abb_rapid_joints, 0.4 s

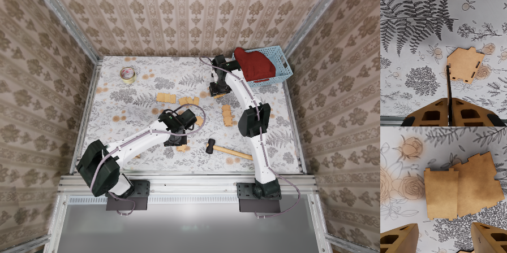R joints 20 153 147 -77 2 5, 502 -133 41, 11 0 -99, 24 -97 2, 45. L joints -48 98 70 -61 -2 -51, 211 86 86, 2 1 -100, 8 -100 -1, 2. Camera 23 21 850, 33 0 -94, 2 -100 1
T_ROB_R: MoveAbsJ [19.9,152.9,146.7,-77.1,2.0,5.4], vmax, fine, tool0;
T_ROB_R: g_MoveTo 45.0;
T_ROB_L: MoveAbsJ [-47.8,98.5,70.2,-61.3,-1.6,-51.3], vmax, fine, tool0;
T_ROB_L: g_MoveTo 2.1;

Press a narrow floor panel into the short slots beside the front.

T_ROB_R: MoveAbsJ [21.0,146.6,130.7,-61.2,5.9,5.6], vmax, fine, tool0;
T_ROB_R: g_MoveTo 44.7;
T_ROB_L: MoveAbsJ [-48.1,98.7,67.8,-57.8,-1.4,-51.4], vmax, fine, tool0;
T_ROB_L: g_MoveTo 0.0;
